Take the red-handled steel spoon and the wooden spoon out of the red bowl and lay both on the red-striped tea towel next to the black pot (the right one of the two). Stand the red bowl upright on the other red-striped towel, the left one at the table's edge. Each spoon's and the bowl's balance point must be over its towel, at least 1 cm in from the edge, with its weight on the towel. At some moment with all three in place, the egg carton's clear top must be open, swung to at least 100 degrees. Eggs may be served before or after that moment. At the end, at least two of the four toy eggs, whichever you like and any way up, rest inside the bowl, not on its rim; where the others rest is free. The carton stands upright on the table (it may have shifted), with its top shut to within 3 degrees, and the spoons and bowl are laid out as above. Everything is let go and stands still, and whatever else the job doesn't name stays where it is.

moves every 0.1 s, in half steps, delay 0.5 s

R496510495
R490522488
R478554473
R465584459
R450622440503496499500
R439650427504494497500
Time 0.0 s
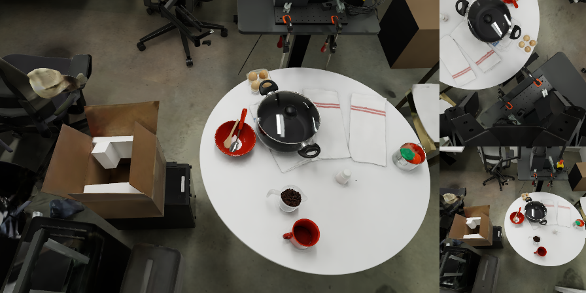C562 R577603477497600498424499565085

R430670418504490497492
R426682414506486497492
R424688413506482497486
R422692412507478495486
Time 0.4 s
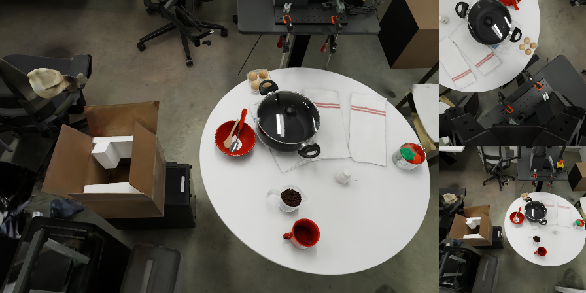C562 R574608474497600498424499565085

R422692412510474494487
R422694412510472494487
R425694411510472494486
R425692411510472494487
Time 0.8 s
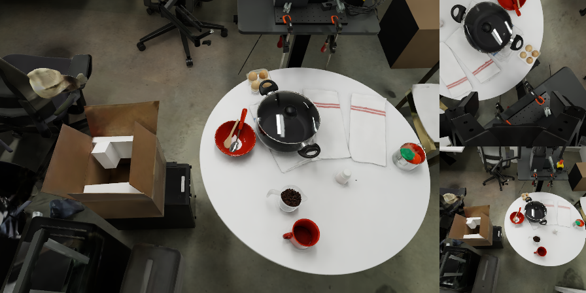C562 R566626464498600499422499562081

R423692410510472494486
R421690409510472494487
R421690409510474494489
R421690409507476495489
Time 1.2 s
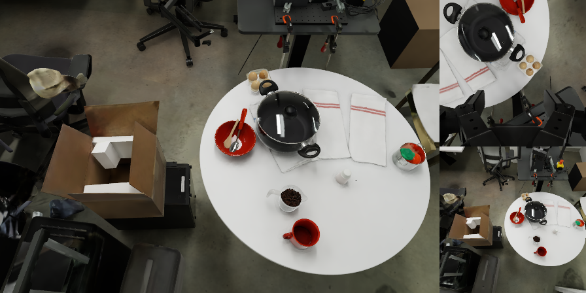C562 R555651451500600502415499552065

R421692409507480495492
R421692409506482497492
R419692408504486497500
R419692408504490497500
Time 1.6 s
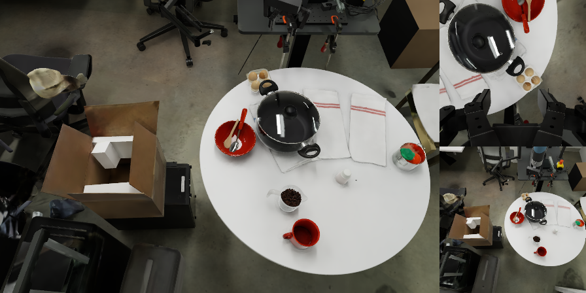C562 R547671441502600506410499543054

R424684413503494499500
R426678416
R436656428
R444636439
